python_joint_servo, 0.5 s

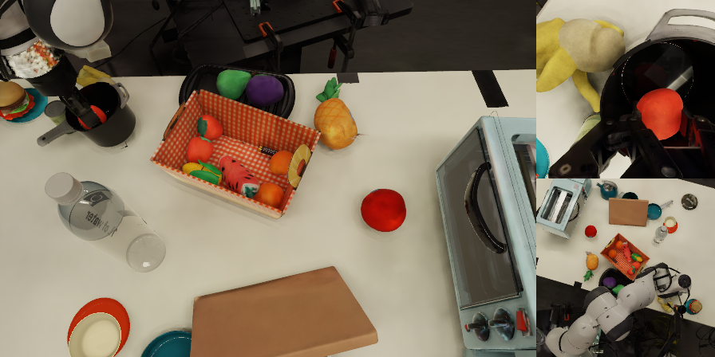R joints -47 38 -18 -110 22 142 -9, 267 -546 54, 0 6 -100, 94 34 2, 40. Camera 806 -366 631, -42 16 -89, 38 92 -2
arm.servo_j([-0.812, 0.667, -0.312, -1.912, 0.389, 2.477, -0.150])
arm.gripper.move(0.040)

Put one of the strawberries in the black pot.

arm.servo_j([-0.809, 0.657, -0.313, -1.921, 0.389, 2.477, -0.144])
arm.gripper.move(0.006)
